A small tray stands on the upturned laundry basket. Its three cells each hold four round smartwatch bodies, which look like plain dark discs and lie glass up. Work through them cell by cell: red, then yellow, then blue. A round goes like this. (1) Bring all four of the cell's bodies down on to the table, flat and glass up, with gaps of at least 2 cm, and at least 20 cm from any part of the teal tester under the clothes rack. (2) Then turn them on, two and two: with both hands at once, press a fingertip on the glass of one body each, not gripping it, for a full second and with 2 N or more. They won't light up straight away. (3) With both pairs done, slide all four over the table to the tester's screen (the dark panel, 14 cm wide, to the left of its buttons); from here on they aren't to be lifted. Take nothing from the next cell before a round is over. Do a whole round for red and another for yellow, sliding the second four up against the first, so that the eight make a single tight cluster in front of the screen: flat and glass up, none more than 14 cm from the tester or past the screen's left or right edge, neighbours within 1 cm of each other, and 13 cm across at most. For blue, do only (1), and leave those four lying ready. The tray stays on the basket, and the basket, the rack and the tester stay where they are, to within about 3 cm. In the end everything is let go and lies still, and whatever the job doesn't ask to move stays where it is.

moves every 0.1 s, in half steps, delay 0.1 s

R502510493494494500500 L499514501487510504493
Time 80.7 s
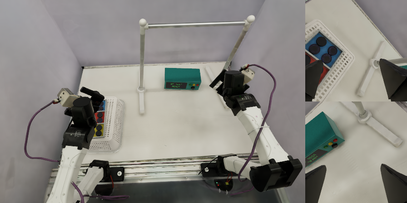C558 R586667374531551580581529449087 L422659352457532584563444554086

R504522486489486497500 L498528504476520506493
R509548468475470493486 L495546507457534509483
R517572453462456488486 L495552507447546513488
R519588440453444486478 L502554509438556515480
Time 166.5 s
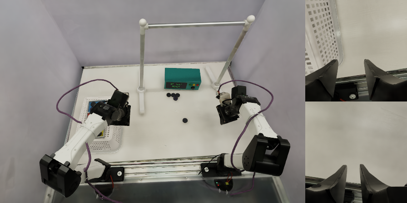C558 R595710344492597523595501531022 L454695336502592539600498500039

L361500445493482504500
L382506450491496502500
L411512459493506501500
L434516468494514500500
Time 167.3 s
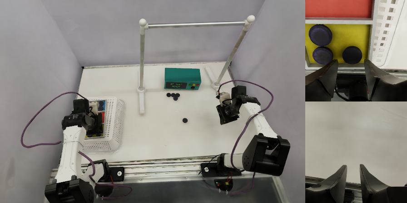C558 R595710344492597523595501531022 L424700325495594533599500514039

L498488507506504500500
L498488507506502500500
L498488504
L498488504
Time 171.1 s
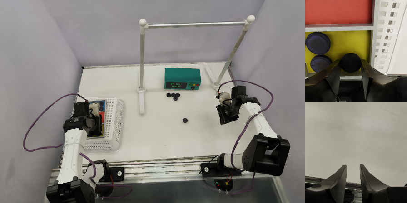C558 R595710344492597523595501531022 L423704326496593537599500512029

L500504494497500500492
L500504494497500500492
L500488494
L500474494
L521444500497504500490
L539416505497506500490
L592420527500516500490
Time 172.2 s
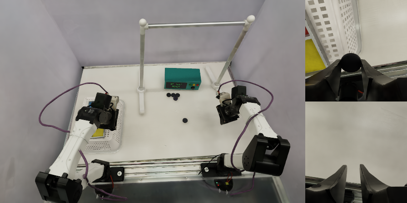C558 R595710344492597523595501531022 L447696331505594533599499488028

L664512568508516500490
L667520578514518498490
L673526581516520497490
L677530582516524494490
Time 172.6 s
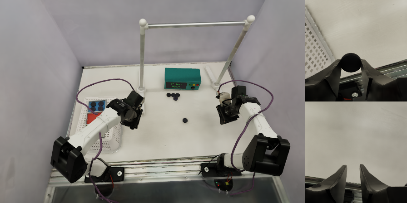C558 R595710344492597523595501531022 L473703336508596527596500472028

L681530581516526494490
L684528581516528491490
L686530577515530492490
L676528572513532494490
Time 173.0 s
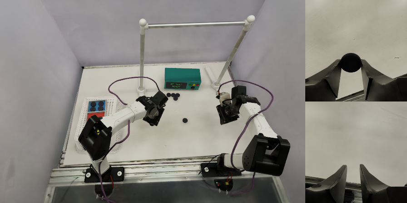C558 R595710344492597523595501531022 L499713345513595527590500457028

L667528565510534493490
L642532552509528495490
L620534543507520496490
L581540527506512497490
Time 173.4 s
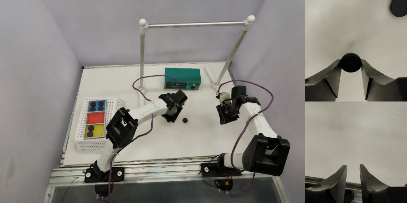C558 R595710344492597523595501531022 L523722354518594528583500444028

L554542518506508497490
L528532510504504496490
L521520511506502495490
L517508509504502496490
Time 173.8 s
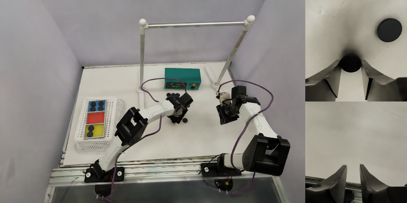C558 R595710344492597523595501531022 L530730356519594527581500442028

L511504506
L510500505
L508498503
L508498503
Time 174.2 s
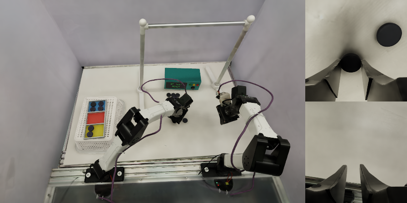C558 R595710344492597523595501531022 L531731357520594528581500442028

L508498503
L508498503
L508496503
L508494503
L506494503
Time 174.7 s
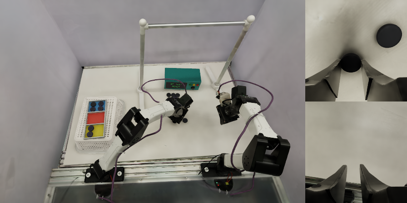C558 R595710344492597523595501531022 L531731357520594528581500441028

L504494502
L501494501
L501496501
hold
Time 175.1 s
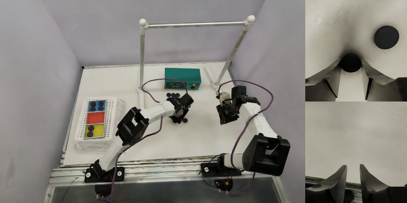C558 R595710344492597523595501531022 L532731357521594529581500441028

hold
hold
L499496499500500500514
L499496499500500500512
L499480499500500500510
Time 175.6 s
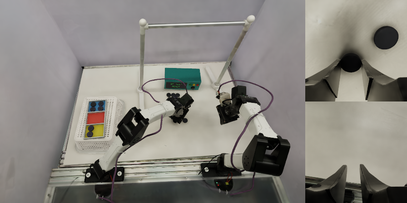C558 R595710344492597523595501531022 L532731357521594529581500441034

L499464499
L480428496500498500500
L459402491500494500500
L401392477499482501500
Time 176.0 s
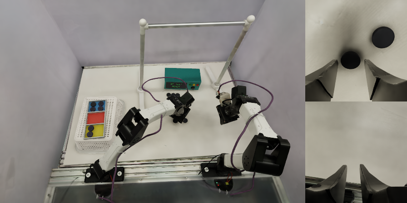C558 R595710344492597523595501531022 L532728357521594528581500441040

L354378470501472499500
L313384464503462497500
L293400471503454497500
L293422474503452500500
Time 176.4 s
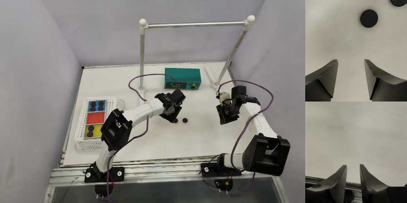C558 R595710344492597523595501531022 L515713351519594530585499448040

L295438467500452503500
L295446461498452504500
L295446456498452504500
L291450451498454504500
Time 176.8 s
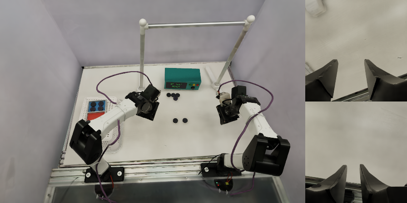C558 R595710344492597523595501531022 L486702348513593534595498467040

L292458446497456506500
L291476441494458505500
L294492436491462505500
L308510434488468505500
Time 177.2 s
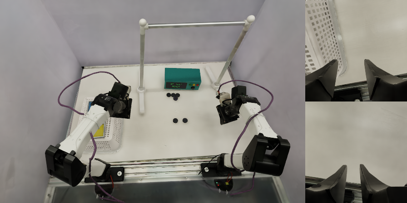C558 R595710344492597523595501531022 L454692345504591540600499494040

L323518433489474502500
L353524439490486501500
L375524446492494500500
L407530454493504498500
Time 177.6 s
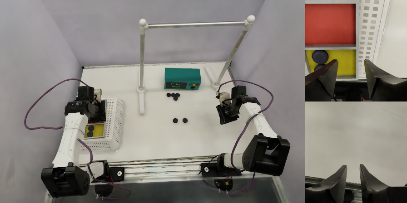C558 R595710344492597523595501531022 L425692338493592538599501515040

L430534464494510497500
L462540473496512496500
L482542484499512496500
L498534491499510496500
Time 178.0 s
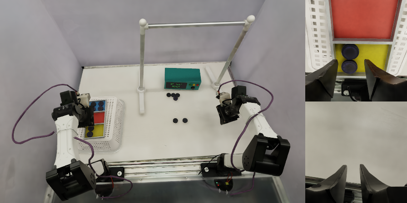C558 R595710344492597523595501531022 L412696333494593535599502514040

L502524496502506496500
L500514497
L500514497
L500516494
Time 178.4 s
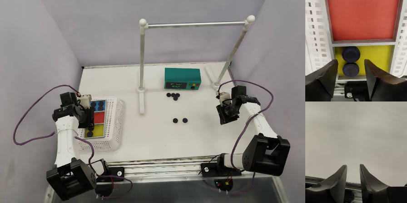C558 R595710344492597523595501531022 L413697333495593536599501510040

L502516493
L500512492
L502504496
hold
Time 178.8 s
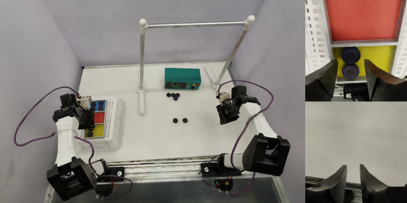C558 R595710344492597523595501531022 L413699333496594535599500511040

hold
hold
L500508500
L500520503
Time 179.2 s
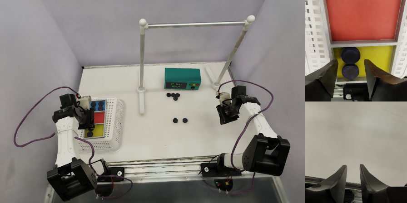C558 R595710344492597523595501531022 L413699333496593536599499511040

L500526503
L500526503
L500518506
L498512507
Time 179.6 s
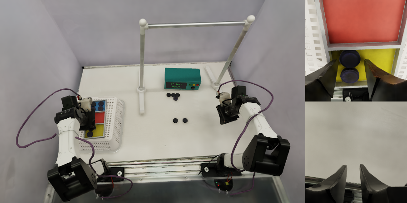C558 R595710344492597523595501531022 L413703332497593536599499511040

L498506507
L498504504
hold
hold
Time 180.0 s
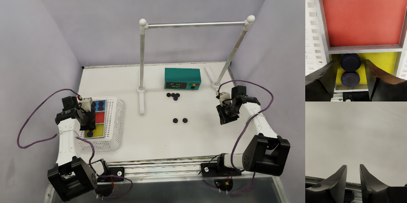C558 R595710344492597523595501531022 L413704333496593537599500511040

hold
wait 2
L500502500497500500480
L501502499497500500480
L501502499497500500485
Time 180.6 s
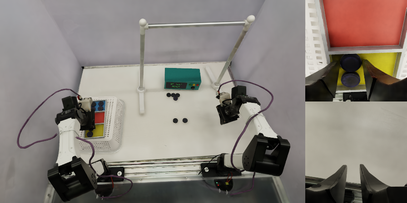C558 R595710344492597523595501531022 L412704333496593537599500511032

L501502499497500500492
L501502499497500500492
L501502499497498500492
L499486499
L499470499
L520442504497502500490
L541412509500504500490
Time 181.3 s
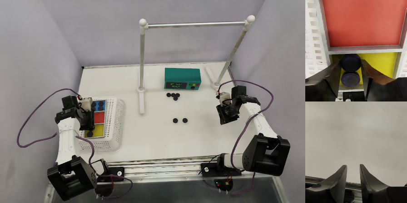C558 R595710344492597523595501531022 L413703333497593535599499511028

L597422523503512503490
L642448528501518501490
L674480528497520500490
L675488533497514500490
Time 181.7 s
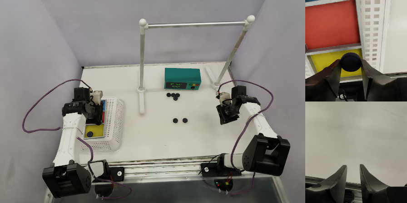C558 R595710344492597523595501531022 L429695338502593536600499497028

L666500544501508501490
L663510552507506502490
L661532559511508501490
L662542566514508498490
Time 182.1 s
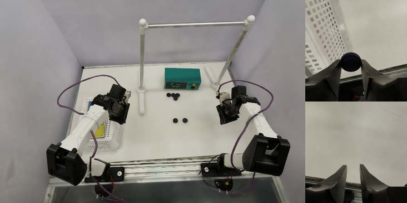C558 R595710344492597523595501531022 L458699341506596529598500480028

L663550573517510495490
L669554576519514494490
L665550578520514493490
L660546576519516491490
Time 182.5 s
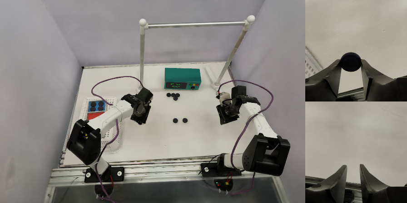C558 R595710344492597523595501531022 L482712346507596526595501469028

L638542569519512491490
L617542561518508490490
L581542548516502491490
L555540540515498492490
